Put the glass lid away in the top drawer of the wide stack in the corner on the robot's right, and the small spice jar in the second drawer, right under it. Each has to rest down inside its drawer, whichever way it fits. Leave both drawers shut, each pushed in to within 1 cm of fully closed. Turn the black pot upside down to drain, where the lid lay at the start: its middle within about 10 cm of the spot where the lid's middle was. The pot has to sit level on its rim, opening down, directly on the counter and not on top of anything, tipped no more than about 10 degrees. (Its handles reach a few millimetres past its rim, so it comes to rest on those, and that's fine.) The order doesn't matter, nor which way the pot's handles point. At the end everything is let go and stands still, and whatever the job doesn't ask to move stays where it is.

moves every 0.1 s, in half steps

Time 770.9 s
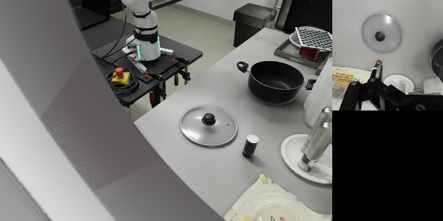C541 R552575493498597477569518571084e455510581

R474514491502500504500
R449526481504500510500
R425536472504498514500
R433528474502498512500
R425528474502496512500
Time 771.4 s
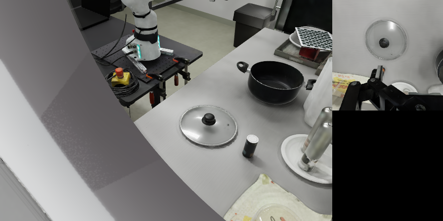C541 R544580490494598480568519571084e455510580

R419528474502496514500
R409532473502496516500
R425524480502498514500
R423524480504498514500
R419526478504496514500
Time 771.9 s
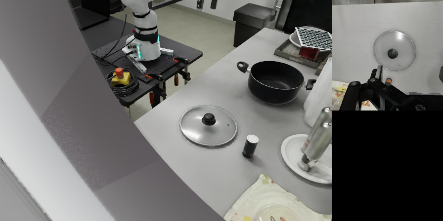C541 R534586486488598482567521571084e454510581

R409532473504496516500
R425524478502496514500
R425526480504496514500
R421526478504496514500
R411532475504498516500
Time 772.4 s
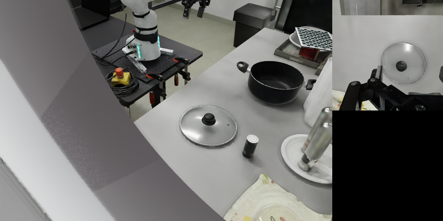C541 R519592481480597485564525573084e454510581

R427524480502498512500
R427526480504498512500
R425530478502496514500
R415536474504496516500
R433528478502496512500
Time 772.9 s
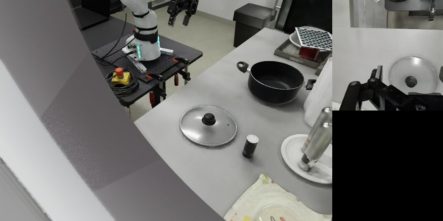C541 R506598478472595488562527574084e454510581

R433532478502498512500
R429534474502496512500
R419542472502496514500
R437534476502496510500
R435536476502498510500
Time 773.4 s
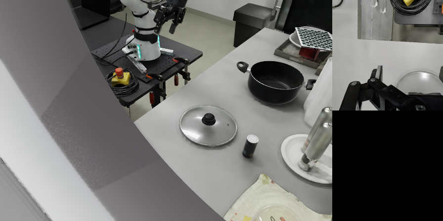C541 R493605475465593491560530574084e455510580

R431536476502498510500
R419542474502496512500
R435534478502496510500
R433536480502496510500
R429536482502498512500
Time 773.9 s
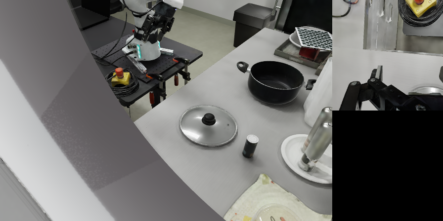C541 R481611473459591493558532575084e457509578

R419542480502498512500
R438534484500498510500
R434538484500498510500
R430538484502496510500
R418544484502498512500
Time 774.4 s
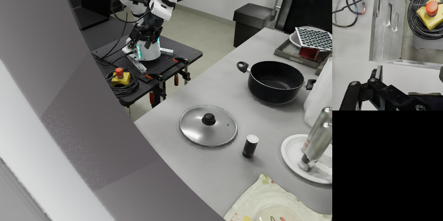C541 R468618471452588495556535575084e459509576

R436536486502498508500
R434538488502498510500
R430540488502498510500
R418546488502498512500
R436536490500498508500
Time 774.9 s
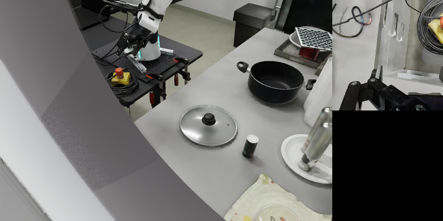C541 R455625471446584497554537576084e461508572

R434538490500500508500
R430540490500500510500
R420546490500502512500
R436538492498502510500
R436542492498502510500
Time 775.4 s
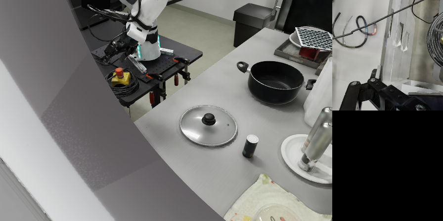C541 R442632470441581498551539576084e463507566

R432544490498502510500
R424546490498504510500
R436540492500504508500
R444536490500504508500
R450528485498502508500
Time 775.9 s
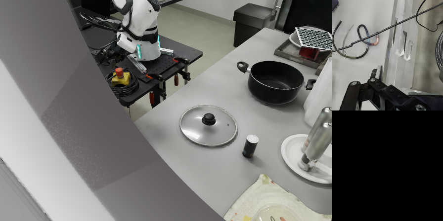C541 R431639471437577501550540576084e465507558

R453524481496502508500
R455520481496502506500
R461518481496502506500
R467514481
R471512481
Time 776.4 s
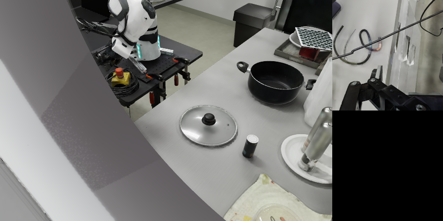C541 R425642471434575501549542576084e465507552

R473512483
R473510483496502504500
R471510483
R477508483
R483506482
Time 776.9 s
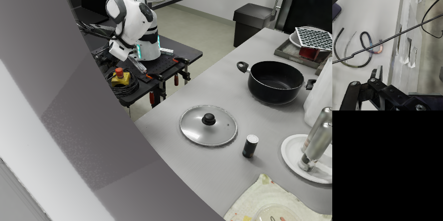C541 R422644471433574502549542576084e466508550

R488504484
R490502484
R490500488
R494500492
R496500496
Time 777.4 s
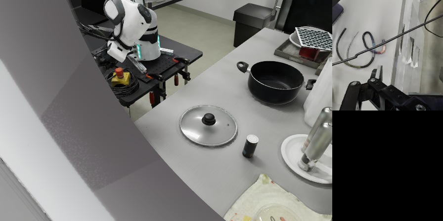C541 R421644469433574501549544575084e466508548

hold
hold
hold
hold
R494528500504498496460
R488558500506498492460
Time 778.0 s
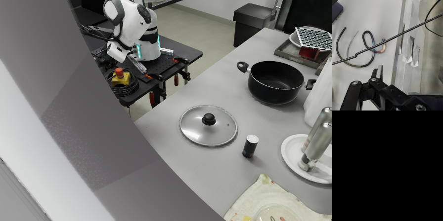C541 R421645469433574500549544575082e466508547

R482572501508496492460
R478588501510496492460
R476594497512496492462
R478588495510498492471
R476592491510498492479
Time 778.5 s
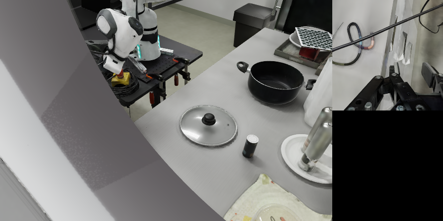C541 R417661470439579503551536579033e467513532

R476594489510498492488
R478586491508496492500
R476590491508496492500
R474594491508496492500
R476586491508498492500
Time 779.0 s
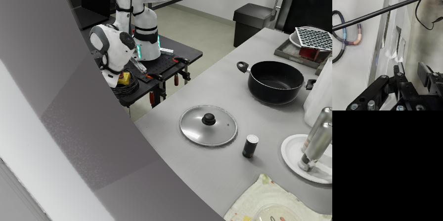C541 R413677470445583507551528581025e466522516

R474590489506498494500
R476594487506498494500
R478588487504496494500
R476592487504498496500
R474594487502498496500
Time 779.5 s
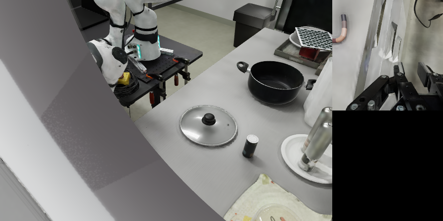C541 R409692470448585509552522583025e464535502

R476588485
R476590485498500498500
R471594483
R473586483
R467588483496504502500
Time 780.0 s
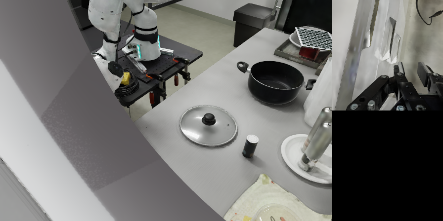C541 R404708471449586510553521582025e462550492

R463590481492504504500
R465582481492504506500
R461586481490504508500
R459588479488506510500
R461582477486504510500
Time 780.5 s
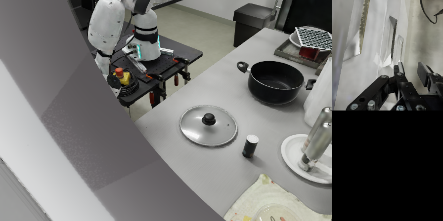C541 R398723471447584509555526579025e461566485

R459584475484506512500
R455586475482506515500
R459580473482506517500
R453582473481508519500
R451580473479508519500
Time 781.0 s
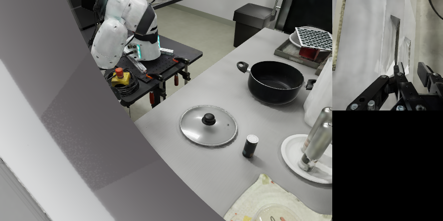C541 R391738472441580505557537574025e461584482

R455574471481508519500
R467556471484504514500
R471546471484504512500
R473538471484504510500
R475532471486504510500
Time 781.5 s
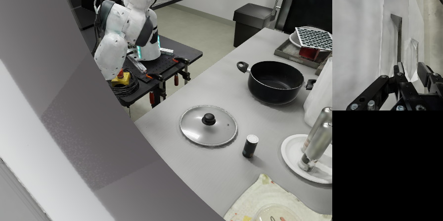C541 R386748471436577502557546568025e459595483

R477528473488502510500
R481524475488502510500
R483520474490502508500e474516507
R485516474490502508500e470510507
R485514474490502508500
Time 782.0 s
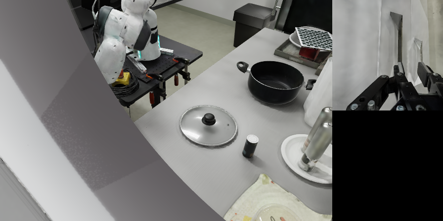C541 R384753471433575500556550566025e456600484

R483512476490502508500
R485508476492502506500
R489504478492500506500
R493500476494500506500
R493496478494500506500e488496502
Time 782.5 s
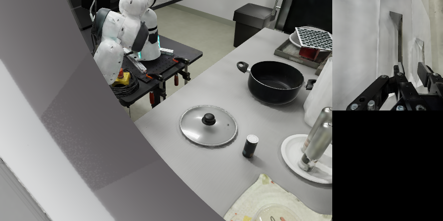C541 R382755471433574500556551565025e454602485

R495494478494500506500e488494502
R495494478494500506500
R495492482
R498492488
R498492494
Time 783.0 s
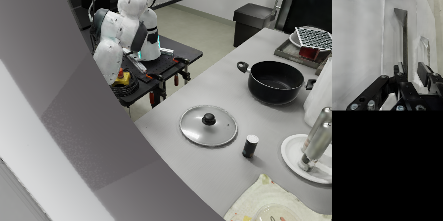C541 R381756468431572498555555563025e453602485

R500492498
R502494502
R502496504
R502498506
R502498506
R502498506
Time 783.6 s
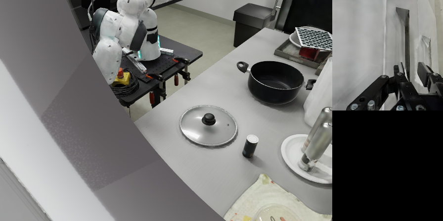C541 R381755467431572497555555563025e452602485

R502498506
R502498504
hold
hold
hold
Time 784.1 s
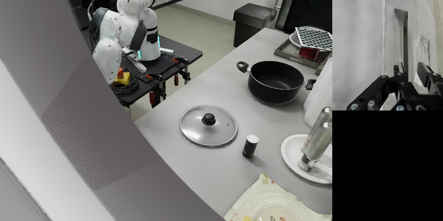C541 R381755468431572498555555563025e452601485

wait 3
R492508498
R484516498
R478522497
R476528497
R474534495e460530517
R478532495e460528517
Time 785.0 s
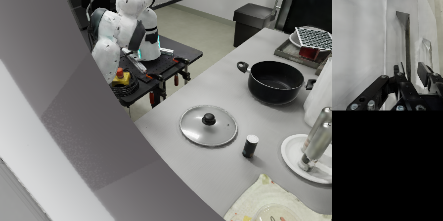C541 R379755468430572498555555562025e451602485

R480534495
R480534495
R480536493
R482536491
R488534490e470530517
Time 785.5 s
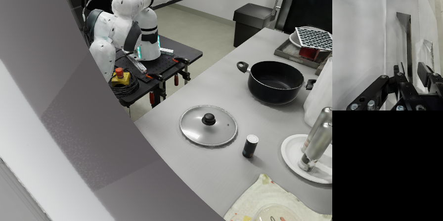C541 R377758468430572498556555562025e447603487

R492530492e474526515
R494526494
R492522494
R492520494
R494520494
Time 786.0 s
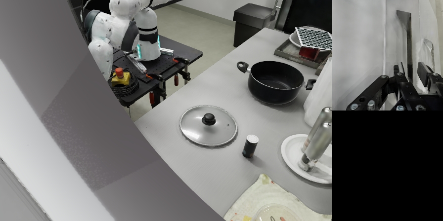C541 R376759468430572498555555562025e444604488

R494518496
R496516498
R498510500
R500504498
hold
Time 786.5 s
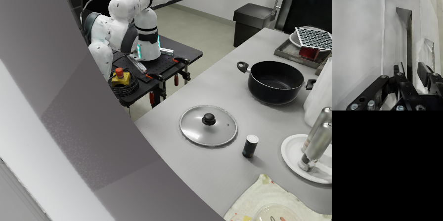C541 R375761468430572498554555563025e443607489

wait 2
R502498502
R502498502
R502498502
R502498502
R502498502
R502498502
R502498502
R500496502
R500496502
R500496502
R500496502
R500496502
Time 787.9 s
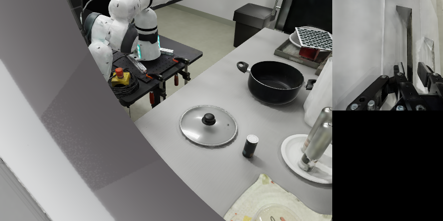C541 R376761467431572497555555563025e443607489

R500496502500500500475
R500496502500500500475
R500496504502502500478
R500498504502500500487
R500498504502500500491
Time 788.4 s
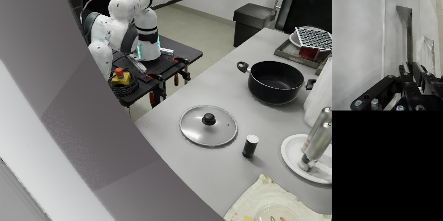C541 R376761467431572498555555563010e443607489

R500498504502500500491
R500498504502500500491
hold
hold
hold
hold
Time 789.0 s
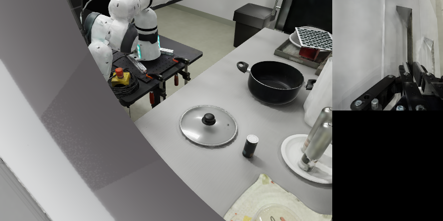C541 R376761467431573498555554563010e443607489

hold
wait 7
R508498514502498496491
R521498527504496490491
R531498539507494482491
R539498547509494476491
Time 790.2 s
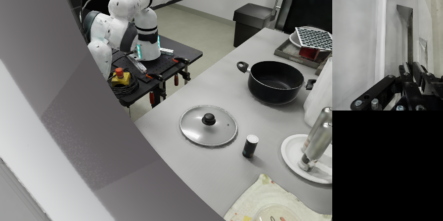C541 R378761470435576499557549566010e443605489

R541498549511494474491
R541498547511494472491e460466511
R529498533507496480491e460474511
R525498527505496480491
R519498521505494480491
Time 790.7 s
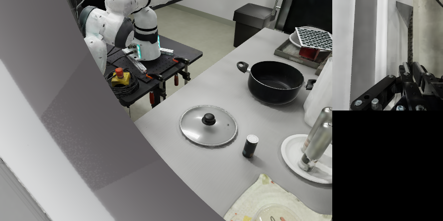C541 R385761478446584503561536570009e439601489

R517498518505494480491
R510498512504496486491
R510498510502498488491
R510498510502498488491
R510498512502498486491
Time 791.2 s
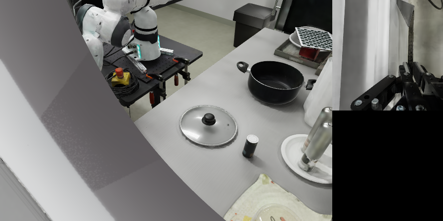C541 R388761481453588505562529573009e437600490

R512498514502498486491e468490515
R514498514502498486491
R510498510502498488491
R506498506500500492491
R502498502
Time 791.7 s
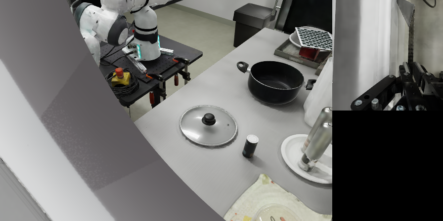C541 R390761483458590506563524574009e434599491

hold
hold
hold
hold
hold
hold
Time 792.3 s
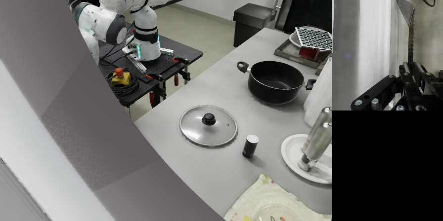C541 R390761483459591506563524574009e433599492

hold
R498498496
R498498496
R498498496
R502492496500500502514
R506484496502500504514
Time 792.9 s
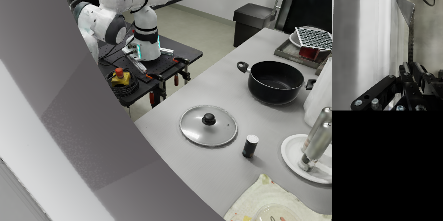C541 R390761483459591506563524574009e433598492

R508476496502500504514
R512474494502500502506
R524470493
R532464493504498500500
R541456479
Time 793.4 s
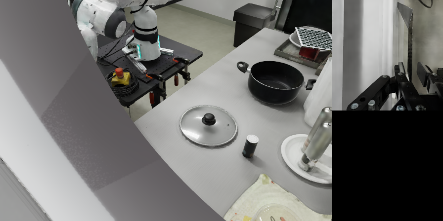C541 R391754483460591507564523573023e433592491

R547448465502496500500
R552444440498494502500e551444479
R556442424494494504500
R556454418492494502500
R556466416492494502500
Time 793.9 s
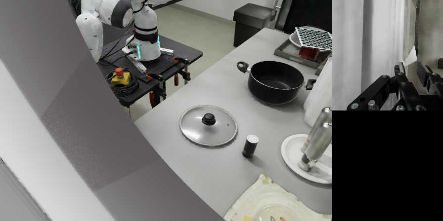C541 R400741471461592502562525574023e441580488

R546482431494494502500
R548504433494494502500
R548518437492496500500
R548528439492496498500
R533530451494498500500
